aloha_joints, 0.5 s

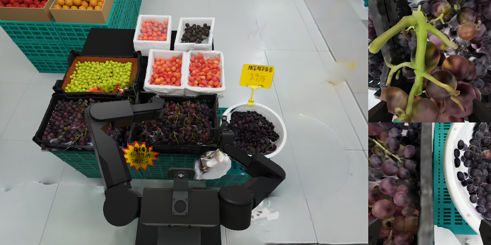R joints -40 43 54 -119 -37 -58 81, 444 -226 136, 56 0 -83, 0 -100 -1, 99. L joints 102 -24 -116 92 102 60 -79, 489 179 198, 1 30 -95, -9 -95 -30, 70. Camera -103 1 1181, 51 -1 -86, 2 -100 2
[1.777, -0.423, -2.021, 1.614, 1.777, 1.045, -1.382, 0.70, -0.706, 0.752, 0.948, -2.069, -0.645, -1.015, 1.420, 0.99]

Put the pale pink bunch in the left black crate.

[1.913, -0.567, -2.125, 1.612, 1.833, 0.931, -1.388, 0.68, -0.706, 0.752, 0.948, -2.069, -0.645, -1.015, 1.420, 0.99]
